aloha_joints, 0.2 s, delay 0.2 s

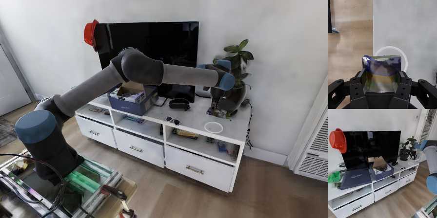R joints -221 -23 38 -97 -92 -133, 708 -457 138, -13 6 -99, 99 4 -13, 53. Camera -180 -632 698, 73 44 -52, 48 -87 -6
[-3.863, -0.401, 0.671, -1.698, -1.609, -2.324, 0.62]

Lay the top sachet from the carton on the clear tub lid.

[-3.860, -0.425, 0.785, -1.828, -1.596, -2.330, 0.15]
